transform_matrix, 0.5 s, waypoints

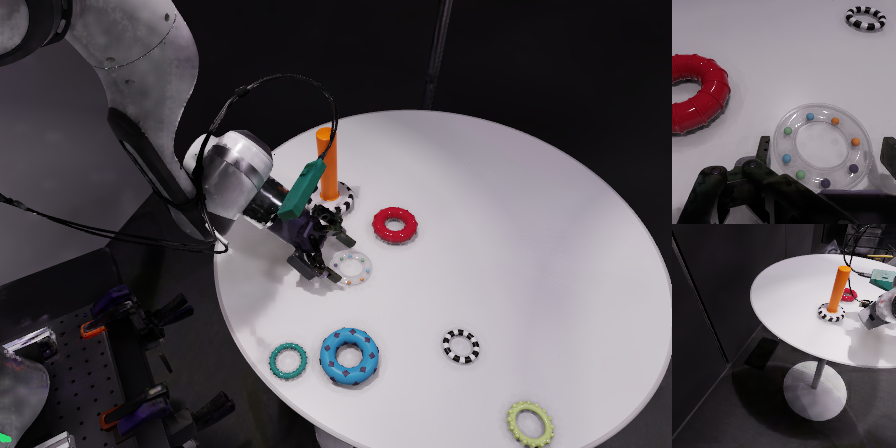R 591 -46 25, 53 -63 -56, -76 -66 3, 87. Camera 317 -470 691, 34 58 -74, 86 -51 0
matrix: 0.387 -0.755 0.530 0.591 -0.413 -0.655 -0.633 -0.046 0.825 0.026 -0.565 0.025; gripper: 0.087

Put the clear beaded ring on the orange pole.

matrix: 0.366 -0.769 0.525 0.601 -0.438 -0.640 -0.632 -0.060 0.821 0.002 -0.571 0.012
